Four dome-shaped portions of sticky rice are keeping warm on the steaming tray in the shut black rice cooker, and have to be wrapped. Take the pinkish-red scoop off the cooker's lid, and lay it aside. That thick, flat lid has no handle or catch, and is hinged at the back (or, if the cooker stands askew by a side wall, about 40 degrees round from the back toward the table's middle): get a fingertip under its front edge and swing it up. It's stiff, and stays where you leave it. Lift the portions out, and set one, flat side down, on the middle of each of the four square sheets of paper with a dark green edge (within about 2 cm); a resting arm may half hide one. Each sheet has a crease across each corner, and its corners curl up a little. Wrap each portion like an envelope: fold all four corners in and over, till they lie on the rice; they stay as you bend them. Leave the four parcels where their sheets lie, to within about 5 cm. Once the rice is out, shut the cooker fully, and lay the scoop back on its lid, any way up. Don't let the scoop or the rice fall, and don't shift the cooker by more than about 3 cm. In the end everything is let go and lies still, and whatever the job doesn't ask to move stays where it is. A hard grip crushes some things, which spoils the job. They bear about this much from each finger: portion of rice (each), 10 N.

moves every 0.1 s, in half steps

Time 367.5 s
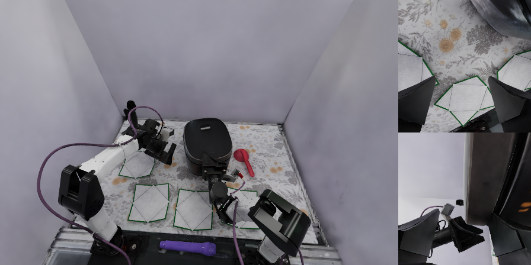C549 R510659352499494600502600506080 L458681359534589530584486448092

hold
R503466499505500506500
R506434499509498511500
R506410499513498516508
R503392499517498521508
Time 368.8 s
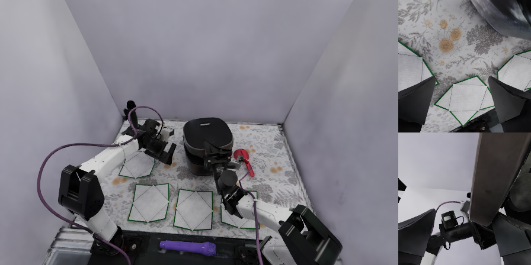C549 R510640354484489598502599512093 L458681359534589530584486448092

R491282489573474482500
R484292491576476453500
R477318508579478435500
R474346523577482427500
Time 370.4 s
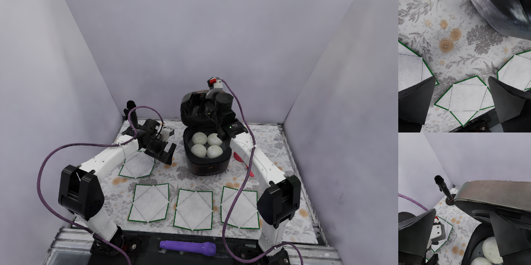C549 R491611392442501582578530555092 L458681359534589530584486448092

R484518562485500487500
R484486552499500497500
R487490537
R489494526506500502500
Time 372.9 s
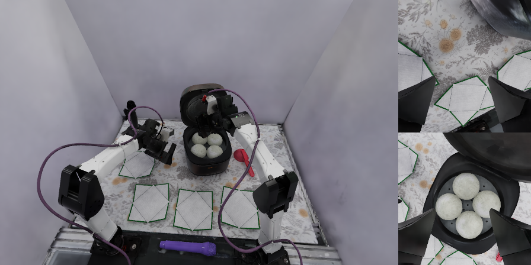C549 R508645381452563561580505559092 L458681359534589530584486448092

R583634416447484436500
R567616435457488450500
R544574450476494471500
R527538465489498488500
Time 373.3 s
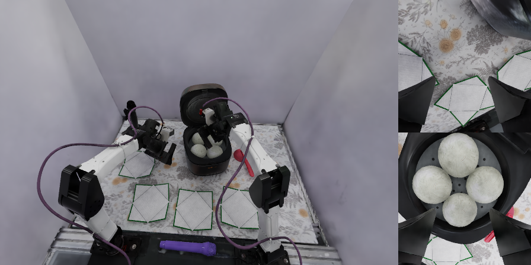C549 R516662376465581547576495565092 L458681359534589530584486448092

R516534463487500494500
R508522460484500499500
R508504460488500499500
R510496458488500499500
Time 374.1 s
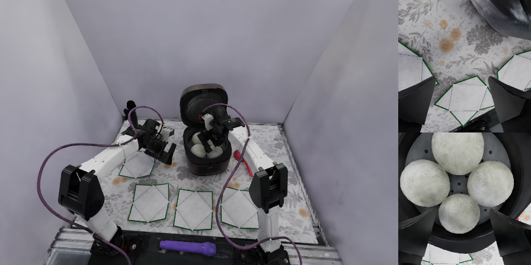C549 R516671375467584543575495566092 L458681359534589530584486448092

R510482461488500499500
R509482462490500500500
R506484470493500500500
R505490479
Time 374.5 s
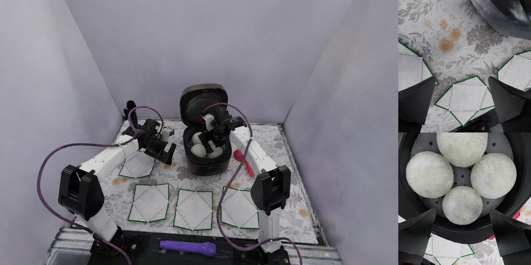C549 R517668371467585541575497566092 L458681359534589530584486448092

R502502490
R501510496
R499510502
R499508504
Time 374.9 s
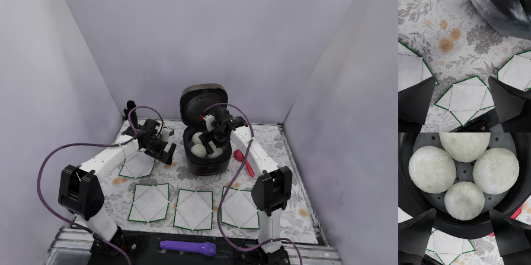C549 R518668370468586540575498566092 L458681359534589530584486448092

R498508506
R498508506
R499508504
R499508504
R499508504
R499510504
R499510504
R498510503
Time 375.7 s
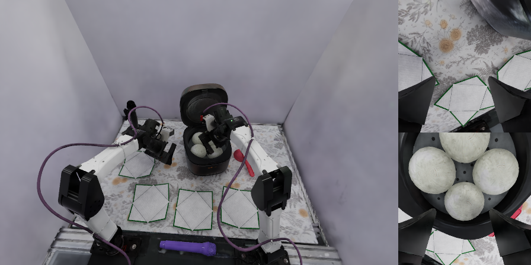C549 R518668370468586539575498566092 L458681359534589530584486448092

R499506502
hold
hold
hold
R498508513508500503500
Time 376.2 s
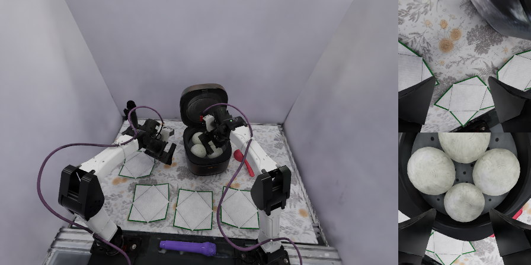C549 R518669370468586539575498566092 L458681359534589530584486448092

R497516525511500505500
R499532519509500504500
R502538508505500503500
R503538495502500501500
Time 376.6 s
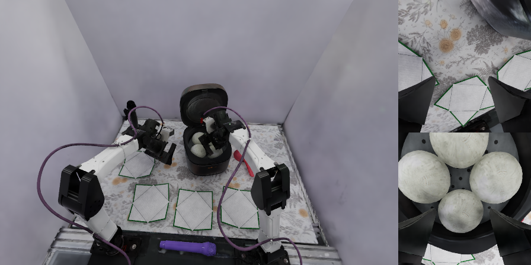C549 R518675373467585541575498566092 L458681359534589530584486448092

R505530486497498501500
R504510488500498500495
R501494491502498501495
R500490493503498502495
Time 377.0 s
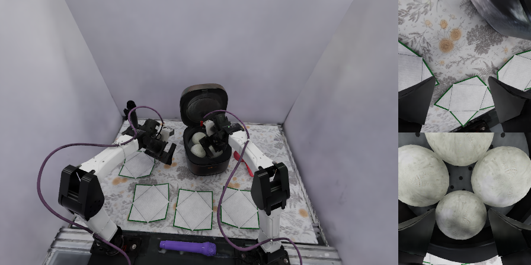C549 R518679372467586540575498566088 L458681359534589530584486448092

R501490491502498501495
R502490490502498501495
R502490490502498501495
R502490490502500501495
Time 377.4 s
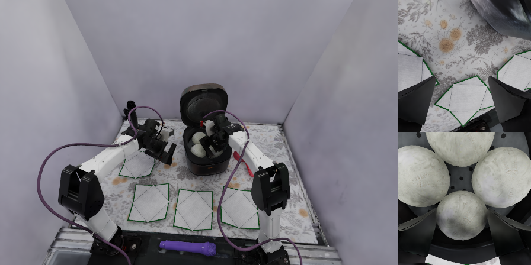C549 R518679372467585540575498566083 L458681359534589530584486448092

R504490491500500500495
R503490495
R502490497
R502490497
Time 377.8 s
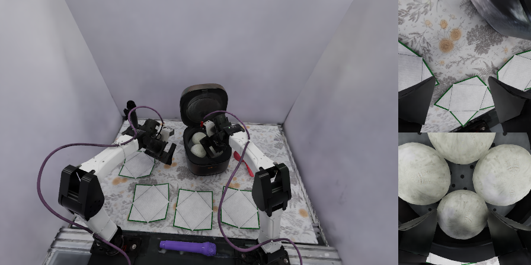C549 R518679371467586540575499566081 L458681359534589530584486448092

R501490498501500498495
R501492498503500499508
R501492503
R501492503
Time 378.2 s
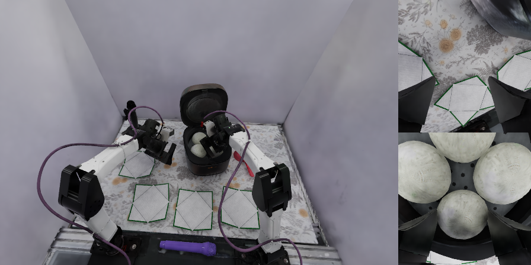C549 R518678371467586540575499566080 L458681359534589530584486448092

R499494502
R508486481487500494500
R516478460474500489500
R514434469480504491500
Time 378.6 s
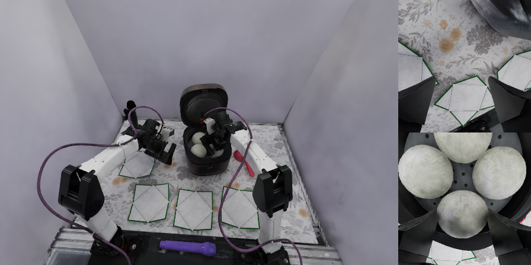C549 R518671370466585540575498566081 L458681359534589530584486448092

R514416480486508493500
R530428460498522499500
R543442442509534504500
R563490398505542503500
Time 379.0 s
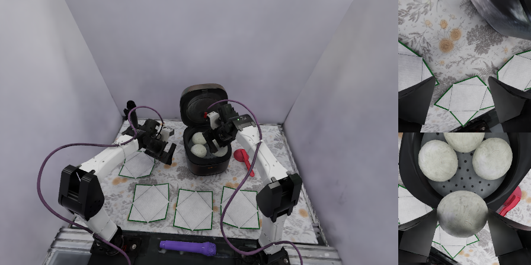C549 R522659362469586542580499560081 L458681359534589530584486448092

R570486388513546506500
R566508395515546506500
R563538402513546506500
R559578412505546503500
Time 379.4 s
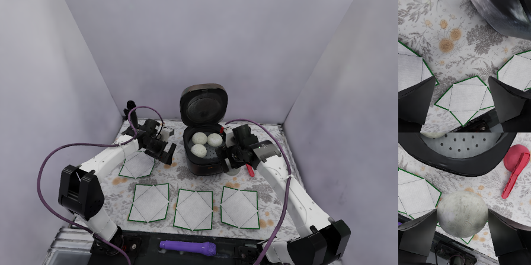C549 R534659338476583550590499544081 L458681359534589530584486448092

R554600416503544502500
R547608421503542502500
R547608425506540502500
R532606447508532503500
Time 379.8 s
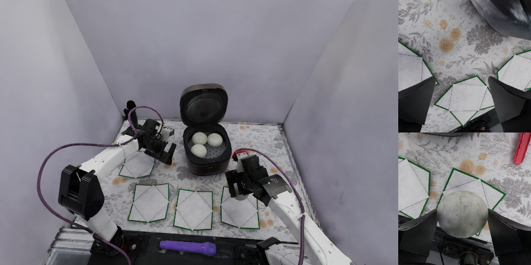C549 R543676320485584552596500527081 L458681359534589530584486448092

R521608466509526504500
R509610494506518502500
R500612510501512498500
R497598518498506496500
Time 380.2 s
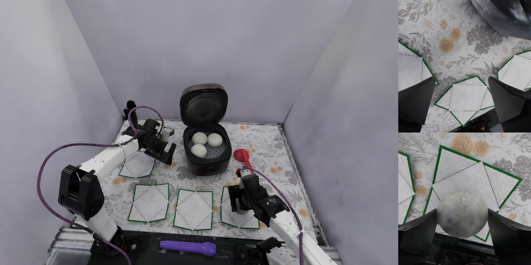C549 R546694313488585552598502520081 L458681359534589530584486448092

R499586516496504495500
R504562512499502494500
R510544507500502493500
R509526508502502494500
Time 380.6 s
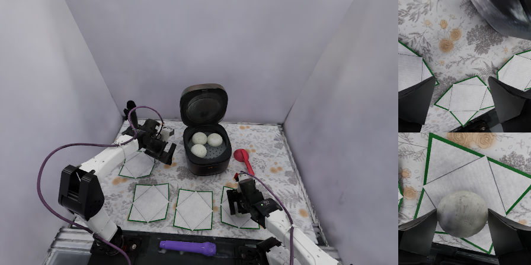C549 R547703312489586550598501520081 L458681359534589530584486448092

R508518510502502494500
R506512512501502496500
R506512509499502494500
R506512509499502494500
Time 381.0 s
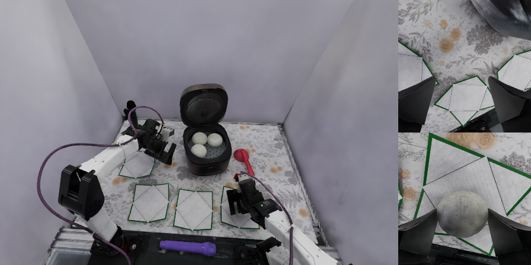C549 R547703312489586551598501520081 L458681359534589530584486448092

R504512508499502494500
R505512506499502494500
R507510505
R506506502
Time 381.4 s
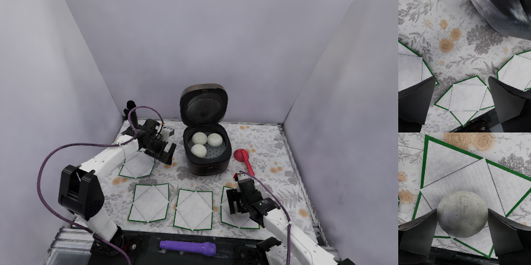C549 R547704313490586550598500519081 L458681359534589530584486448092

R503504499
hold
hold
hold
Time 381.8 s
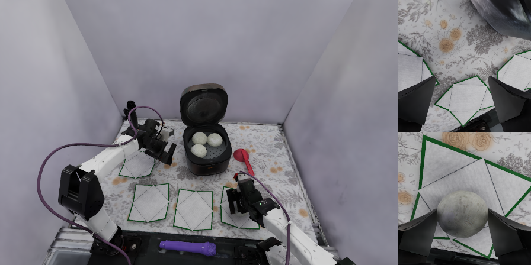C549 R547704313491586551598499519081 L458681359534589530584486448092

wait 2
R500510510502498501500
R502520521503496502500
R503528514501496503500
R502530504498496503500
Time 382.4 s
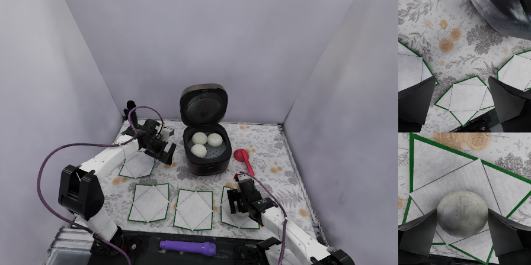C549 R549708314493586550598497518081 L458681359534589530584486448092

R493514500499494504514
R491508499499494504507
R491502499499496504505
R491502496498496503500
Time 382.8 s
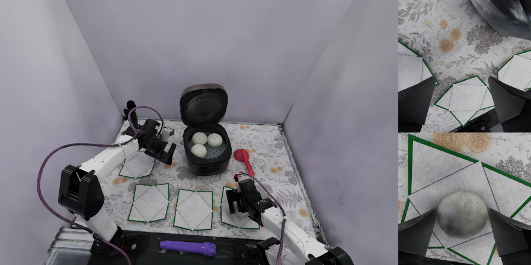C549 R549709315492586551598497519089 L458681359534589530584486448092

R493504493497496505500
R493504493497498505500
R495504494
R502470477490498500504 L519488494498508506500
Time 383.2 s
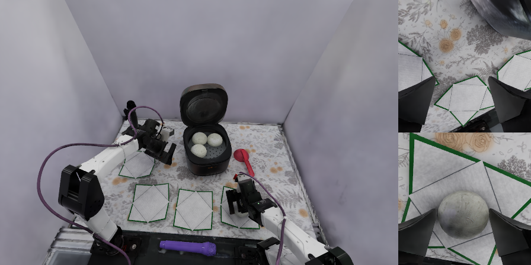C549 R549709314491586550598498520089 L458681359534589530584486448092

R509436462485498497500 L540474489495516511500
R510398461485498497500 L570444500501526513500
R506372470490498498500 L591424509506532512500
R505380482485492497500 L603424523513532509500
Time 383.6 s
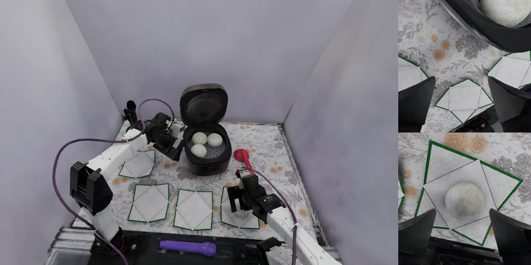C549 R548694313490587549598499521092 L471671361536589529577490437092

R504394488477488494500 L610432530518532510500
R502414504477484494500 L622462541520530506500
R499428516481484496500 L631486547521530505500
R499448519490488498500 L617506549523524502500
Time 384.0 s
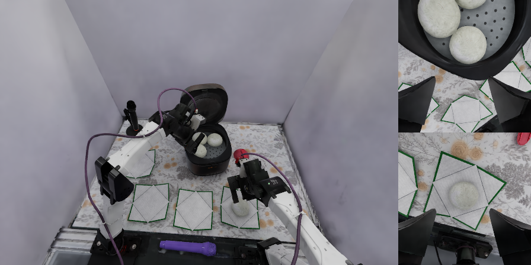C549 R548682317489589543597499526092 L491662368541585533567497425092

R498460520497494498500 L602510556525518495500
R498474510 L557510537521510495500
R498482503 L529500528520506492500
R501486498 L501512516509500497500
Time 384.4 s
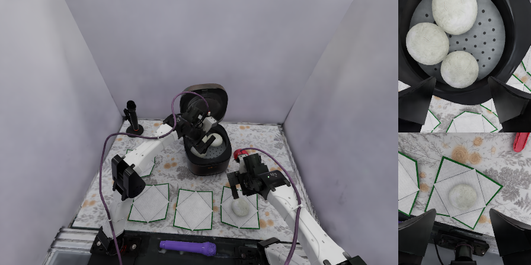C549 R548679320489590542596499528092 L504667371545582535560501420092

R501486498 L488522504500498500500
R501486498 L491494506
R501486498 L493478510508498496500
R501488498 L495470511510498492500
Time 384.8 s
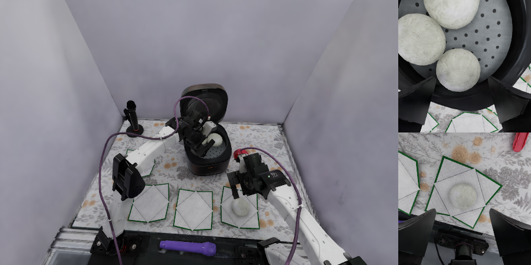C549 R548678320489590542596499528092 L503673370542585532560500420092

R501492498 L495468511510498492500
R501496498 L493468510509498494500
L495462511510498492500
L495464511509498494500
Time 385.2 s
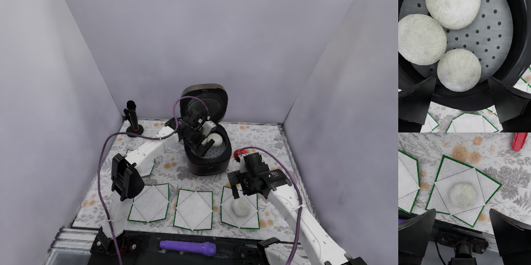C549 R548677319489590541596499528092 L502673371543584532560500420092

L497472508506500495500
L498488503
hold
L503506499
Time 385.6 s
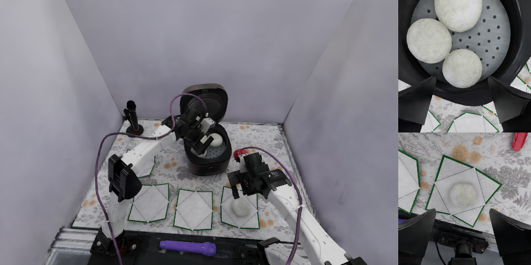C549 R548677319489590541596499529092 L502669372545582536561501421092

L503506499
L503506499
L503506499
L503506499
L503506499
L503506499
